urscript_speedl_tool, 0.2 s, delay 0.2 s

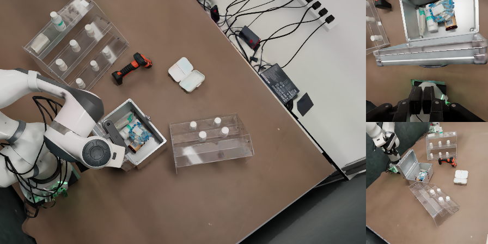R -317 1169 271, -29 92 24, 51 37 -78, 0. Camera 1493, 0 95 30, 100 0 0

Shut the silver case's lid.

speedl(in_tool([0.038, 0.023, 0.067, 0.00, -0.02, -0.01]), a=5)
rq_move(254)
